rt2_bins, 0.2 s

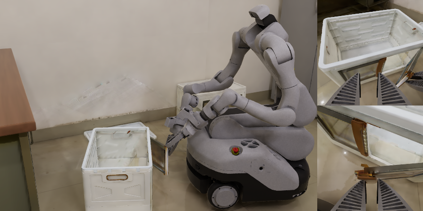R 450 -67 209, 39 19 -90, 44 -90 0, 25. L 459 110 357, 67 -23 -71, -32 -95 1, 38. Base. Camera 630 1651 1133, -7 -94 -34, -100 7 0

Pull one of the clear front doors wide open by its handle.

0 122 124 128 129 129 147 229 134 117 107 131 138 138 171 128 128 128
